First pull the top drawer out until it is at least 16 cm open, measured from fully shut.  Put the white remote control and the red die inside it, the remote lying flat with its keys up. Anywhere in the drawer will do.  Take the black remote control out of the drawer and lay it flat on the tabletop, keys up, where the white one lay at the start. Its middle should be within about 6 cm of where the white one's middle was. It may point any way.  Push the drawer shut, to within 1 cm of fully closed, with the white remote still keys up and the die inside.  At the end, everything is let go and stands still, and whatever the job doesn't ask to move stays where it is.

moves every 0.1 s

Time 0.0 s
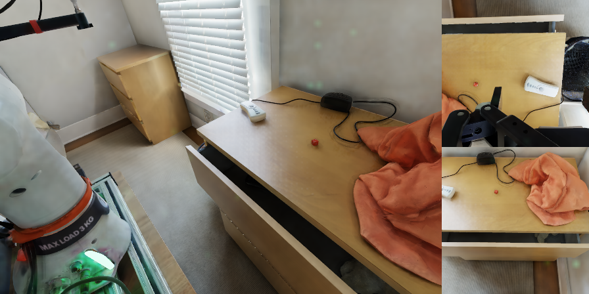C538 R486507403506599486446515582089e415442313

R499511498501500500460
R498523496502500500460
R496545491504499500460
R493563487506499500460
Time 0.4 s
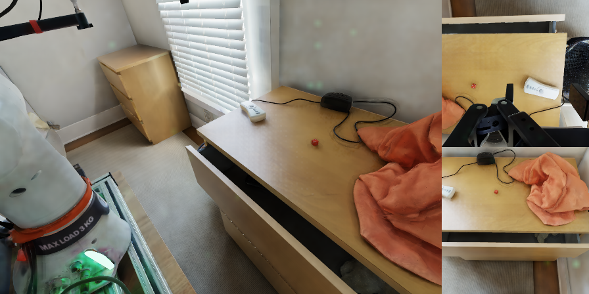C538 R486514403506599486445515582060e415442313

R490578481508499501465
R488585476509499501476
R487588474510499501486
R487589474510498500500
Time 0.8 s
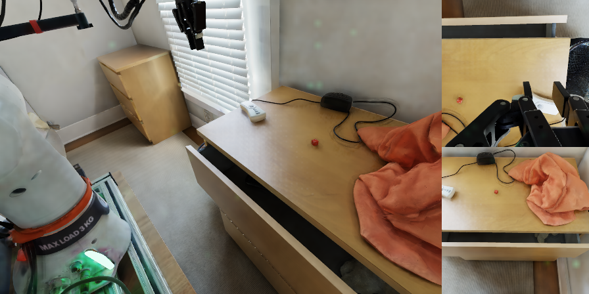C538 R484540399505600492445509583030e412442310

R486588475510498500500
R486588476510498500500
R487587477510498500500
R488588479510498501500
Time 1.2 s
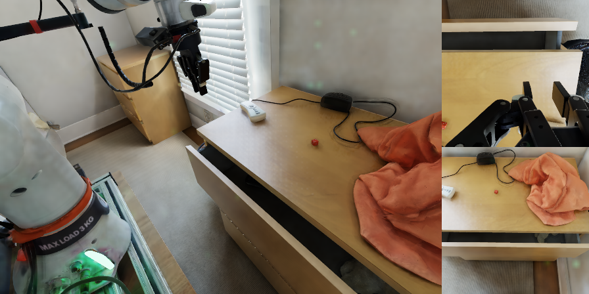C538 R481567392505600501444502583030e414442311

R489589481510499501500
R490591482510499502500
R493585486508499502500
R497579490506499501500
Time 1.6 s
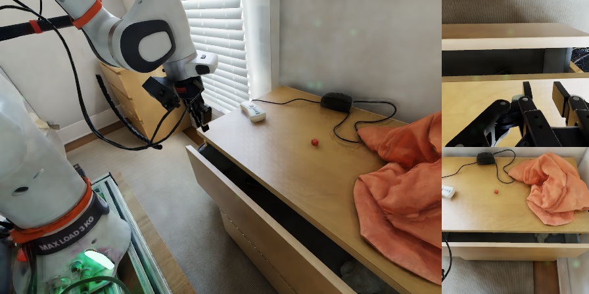C538 R477592386504599510443494582030e426443321

R502570496504499501500
R505565501
R506555504
R507546508
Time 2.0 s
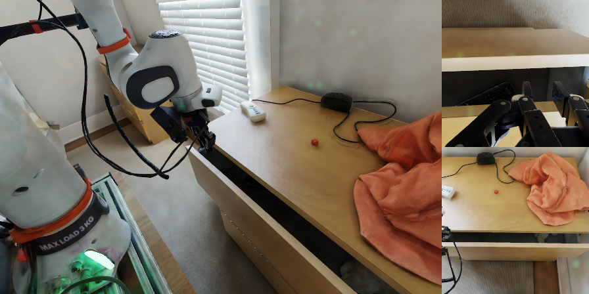C538 R477610384503599512443492581030e441449335

R508530508
R508517507
R507507506
R506501505
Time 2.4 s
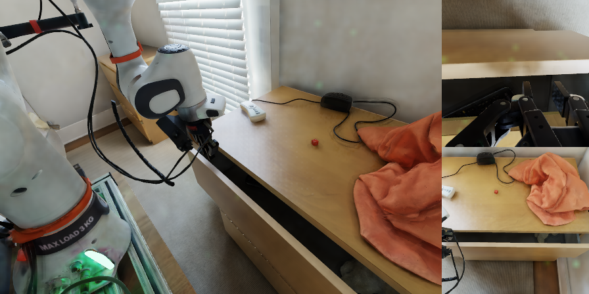C538 R478616385503599512443492581030e449454341

R505499504
R504499502
R503500500
hold
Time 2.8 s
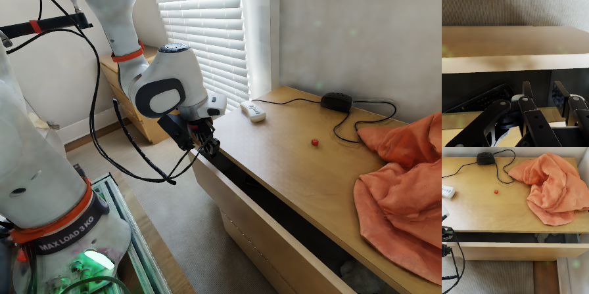C538 R479616386503599513442491581030e449454341

hold
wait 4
R502508502
R505516503
R505524504
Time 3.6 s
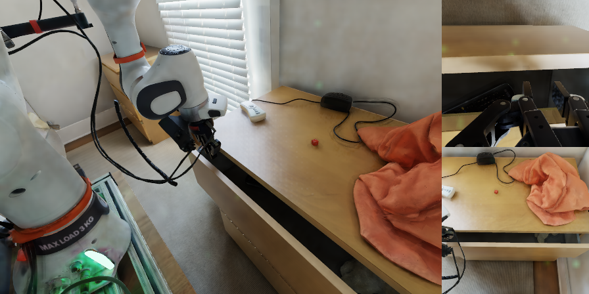C538 R479617386504599513442491581030e451455342

R506529503
R503528501
R500525498
R496517495
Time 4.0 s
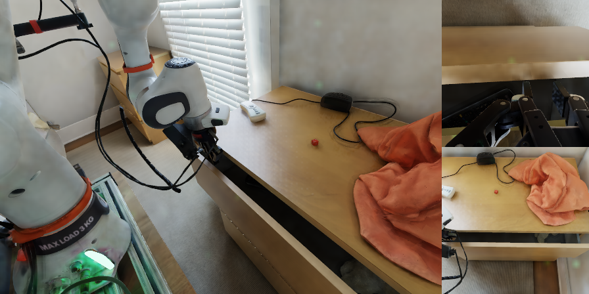C538 R480624386504599513443492582030e457461347

R491509493
R483504489498499502500
R475501483496498505500
R458501470492498509500
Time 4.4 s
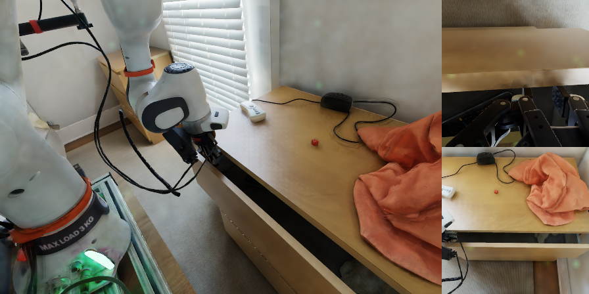C538 R478626385503599512443492582030e459462348

R442502459488498514500
R428501449485498518500
R420500442483499519500
R421498442483499518500
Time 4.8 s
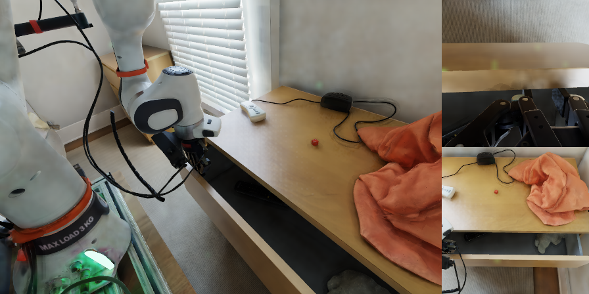C538 R465628376490599503442492581030e457461347

R424496444483499517500
R437495453486500514500
R449493461488500511500
R462493470491501508500
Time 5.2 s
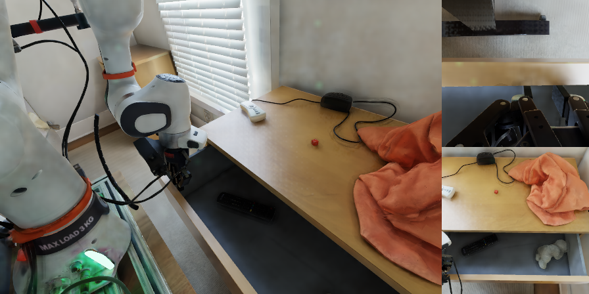C538 R449629365477597491442494581030e454459347

R471492476492501506500
R480492482494501504500
R485492486495501503500
R488491489496501502500
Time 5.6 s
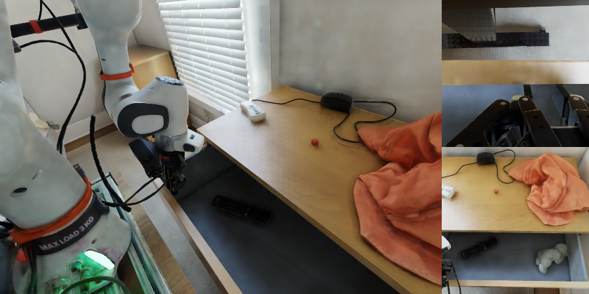C538 R445629362473596488442494581030e453459347

R489491489497501501500
R489491489497501501500
R490492489497501501500
R490492489497501501500
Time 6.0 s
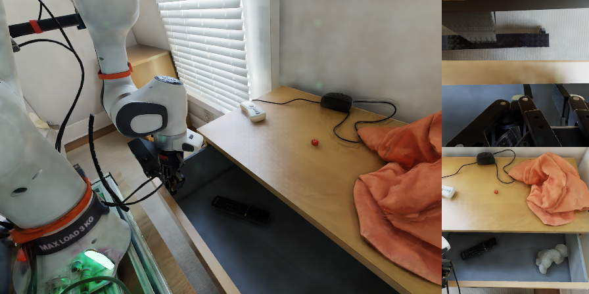C538 R444629362473595488442494582030e452458346

R492494491497501501500e488494499
R494496494
R498499498
R502501500
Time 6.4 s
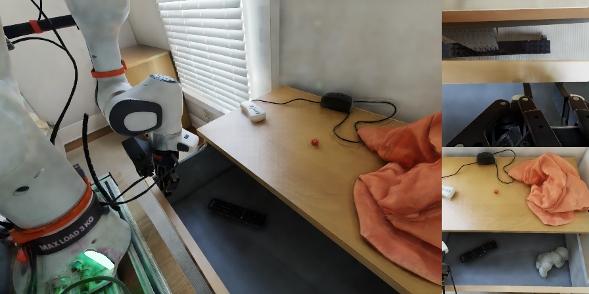C538 R441627359472595485443496582030e449456346

R505502502
R506503502
R506503503
R505502504
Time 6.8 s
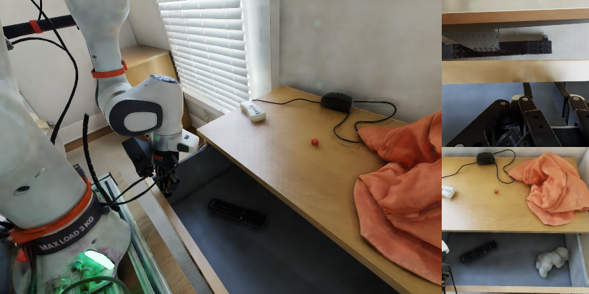C538 R442627359472595485444496582030e449456346

R504502505
R503502505
R503502505
R502502503
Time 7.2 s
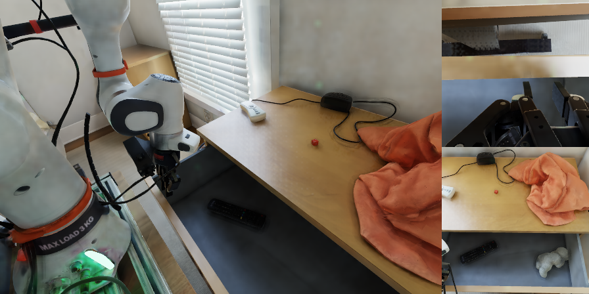C538 R442627360472595486443496582030e449456346

R501502501
R500502500
R500502500
hold
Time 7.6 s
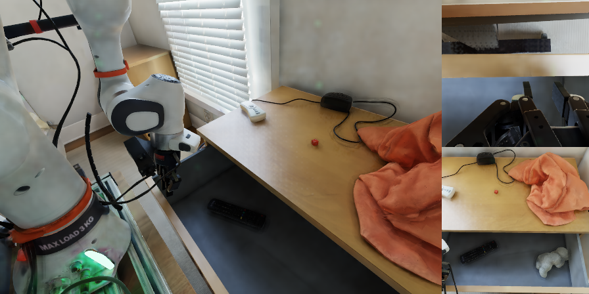C538 R442627360472595486443496582030e449456346

hold
hold
hold
hold
R504489502500496500500
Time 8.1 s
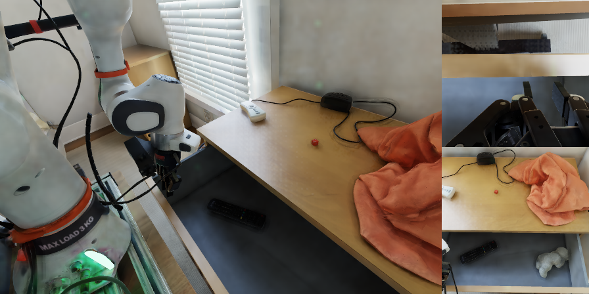C538 R443627360472595486443496582030e449456346

R508478505500493501500
R518457513499486502500
R527437520499479503500
R543429532502473500540
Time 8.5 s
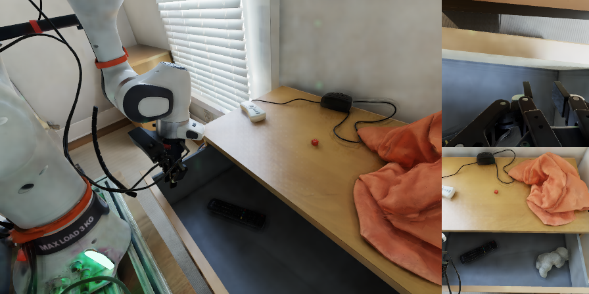C538 R447619365471594482432493573032e443452341

R553427540504469498540
R561441547507467496540
R566457551508466495540
R569472554508465495536
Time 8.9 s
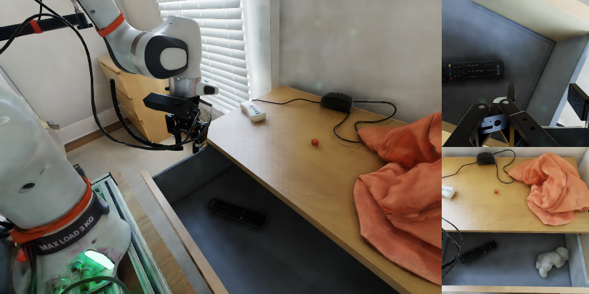C538 R465602381481597483412491547067e436447332

R571482556508466495526
R573488557507466495517
R575492559507466496507
R577493560507466496500
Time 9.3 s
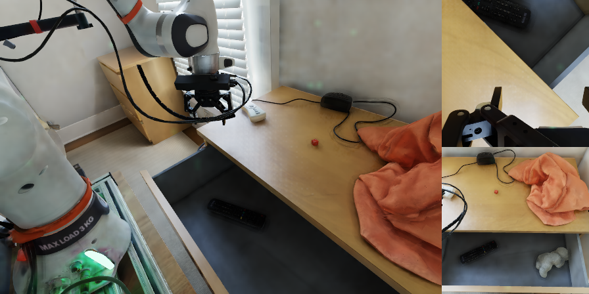C538 R484596400491599490401493514088e442450336

R578493561507466496500
R578495561507466495500
R576497561507467495500
R566509555505475496500
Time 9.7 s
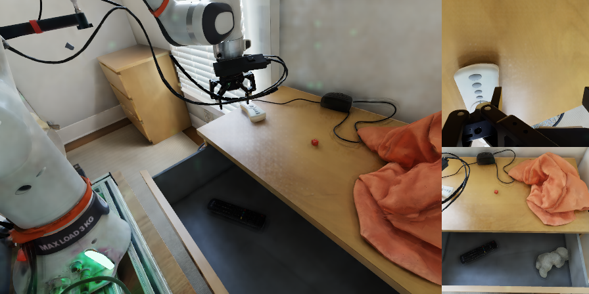C538 R506593418499600499402498481088e451456343

R557519549502483498500
R542525536500490499500
R531525526499495500500
R519517515498497500500
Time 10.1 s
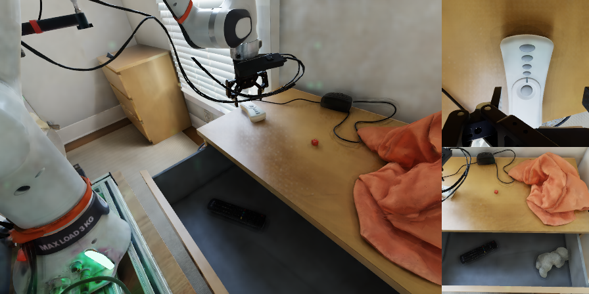C538 R517600429500600501404500471088e460465351

R512508507
R508500502
R506497499
R504496498
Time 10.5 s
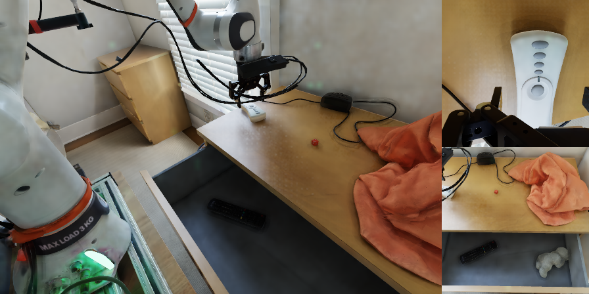C538 R519601430500600500405500469088e462467352

R503497498
R502499498
hold
hold
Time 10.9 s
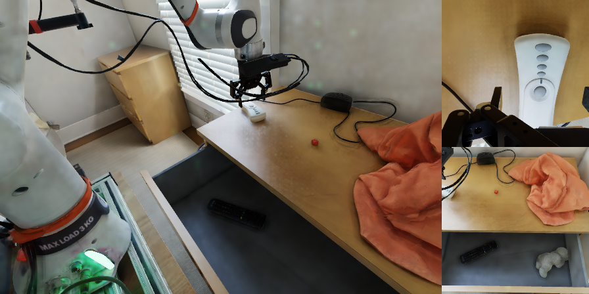C538 R520601430500600499405500468088e462467352

hold
hold
hold
hold
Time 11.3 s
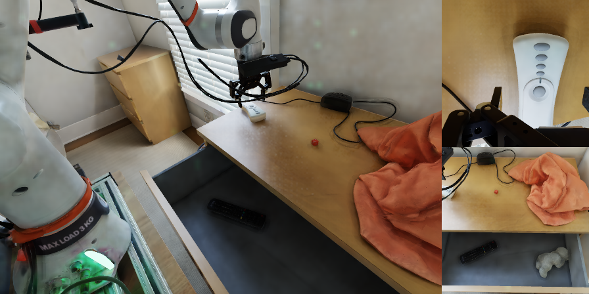C538 R519601430500600499405500469088e463468352

hold
hold
R500508501501500500488
R500516501501501500488
R500522501501501500490
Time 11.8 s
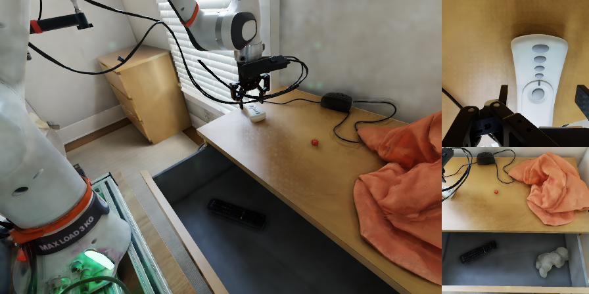C538 R519603430499600499405499470076e463468352

R501526503
R502520504
R504512504
R505505504501500498492
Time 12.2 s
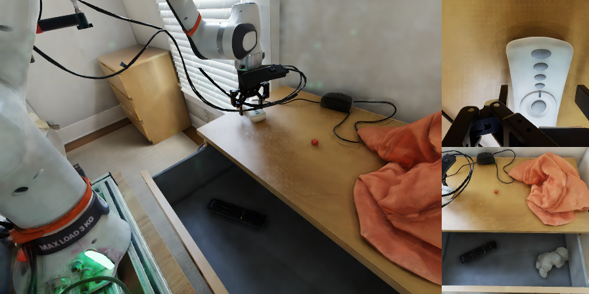C538 R518609429498600499405498470076e465471354

R505501504501500498492
R504500503501500498460
R504500503501500498460
R503501502501500498460
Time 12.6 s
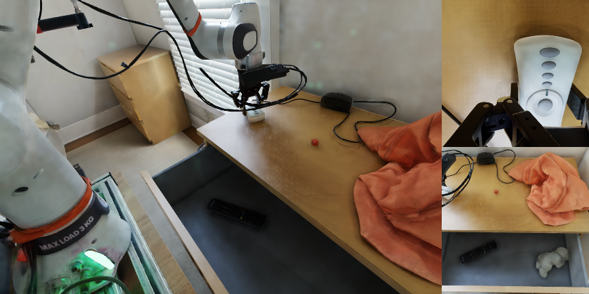C538 R519608430499600499405499470056e465471354

R502501501501500499460
R501501500500500499460
R500501500500500499460
hold
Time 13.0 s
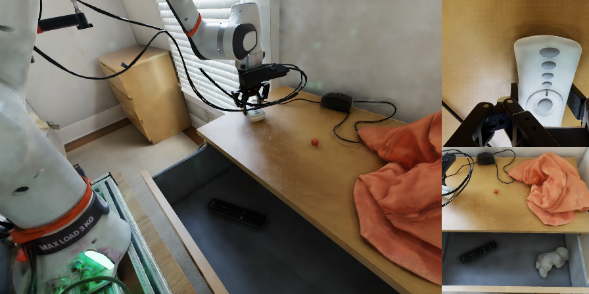C538 R519608431500600500405500470056e465471354

hold
R499501498
R499501498
R499490498
R499478498
R499466498
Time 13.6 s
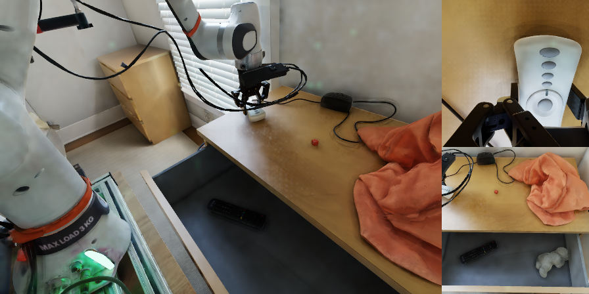C538 R520608431501600500405501470056e464471354

R499454498
R497459496
R494468495
R492480494
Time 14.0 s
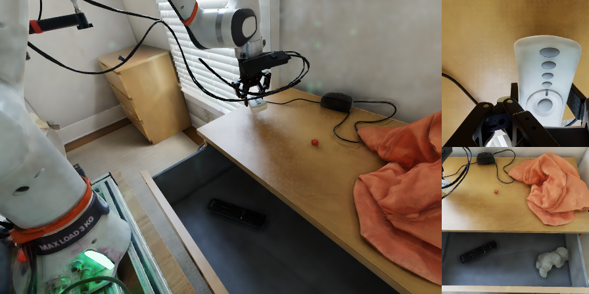C538 R522599432503600501405503470056e462468352

R491488494499500503490
R491491494499500503490
R491490495499500503490
R493490496500500503490
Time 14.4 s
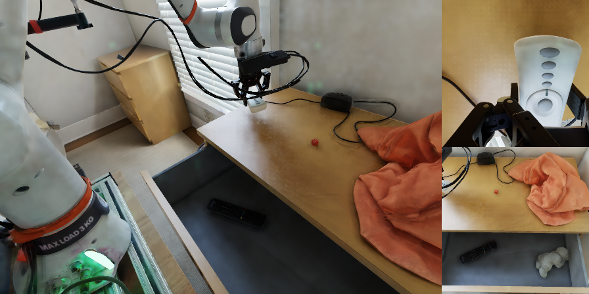C538 R521599431502600499405502470056e461467352

R494491498
R496494499
R498497499
hold
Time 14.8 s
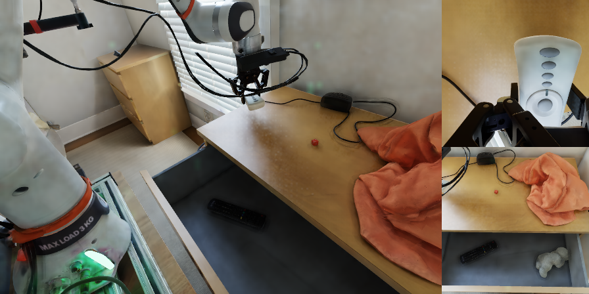C538 R519596430500600500404500471056e461465350

R501502500
R501502501
R501502502
R501502502
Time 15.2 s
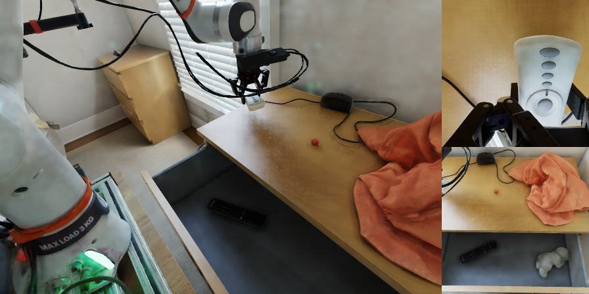C538 R519596430500600500405500470056e461465350

R501502502
R501502502
R502502502
R502502502
R499501490499505499490
R497501479498509499490
R492500455496517498490
R489497434494524496490
R485492415493530495490
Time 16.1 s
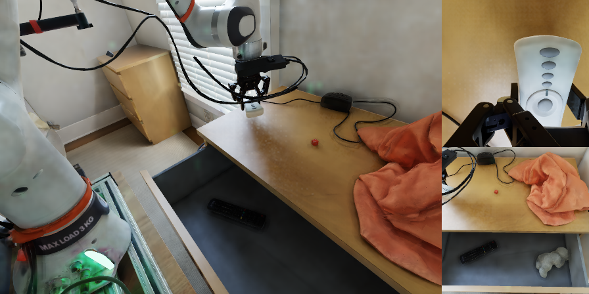C538 R517599419498600496401498485056e459462347

R481488404492534493490
R478486398491535492490
R476486397491535491490
R475486398491535491490
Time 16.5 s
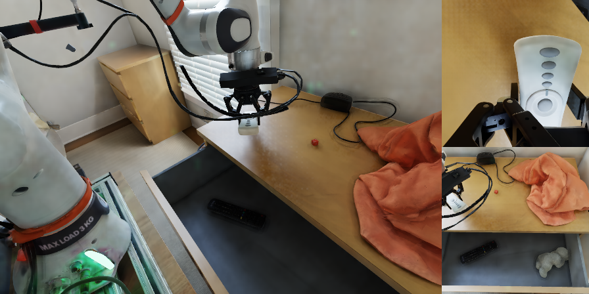C538 R513598391498599486402501519056e451454338

R475487400492535491490
R475487401492535492490
R476487402492535492490
R476488402492535492490
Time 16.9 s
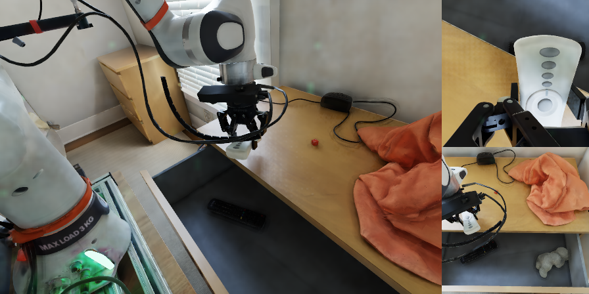C538 R506597362496597477415509552056e444447327

R477488401492535492490
R478491403491535492490
R479493405491536492490
R484508421494530493490
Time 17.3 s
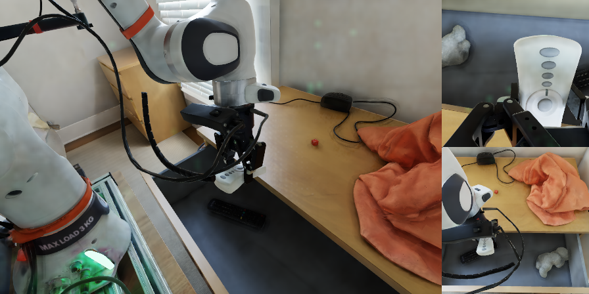C538 R501596334492595471438518577056e439444318

R489522436498524493490
R498549460505514493490
R505570477510508493490
R510589488512504495490
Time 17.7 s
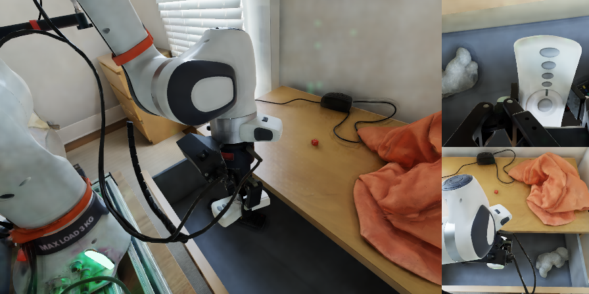C538 R499608322494597479452516586056e447447317

R512601492512502496490
R514607493512500497490
R517611494512499497490
R517609496512499497490
